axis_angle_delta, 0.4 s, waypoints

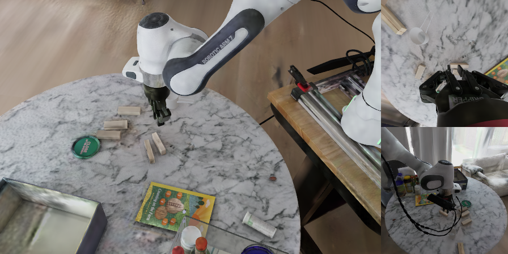R 594 -269 84, 3 0 -100, -1 100 -1, 28. Camera 801 377 871, -28 -57 -78, -90 43 0

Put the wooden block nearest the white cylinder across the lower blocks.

position: 1.6 3.1 -1.4; rotation: -0.08 0.99 0.14 2.1; gripper: 8.6
